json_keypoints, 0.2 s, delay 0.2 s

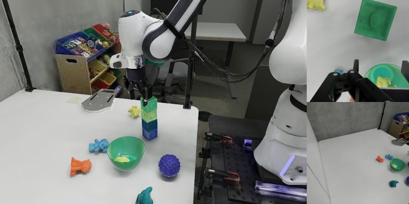R 502 -166 231, -2 -11 -99, -86 52 -4, 70. Camera 300 554 657, 17 -85 -50, -98 -19 0
{"arm": {"points": [504.4, -152.4, 350.6, 540.7, -189.3, 233.4, 463.9, -142.9, 229.4]}}

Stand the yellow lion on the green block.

{"arm": {"points": [480.3, -30.8, 308.6, 542.9, -44.7, 197.7, 454.3, -44.4, 184.0]}}
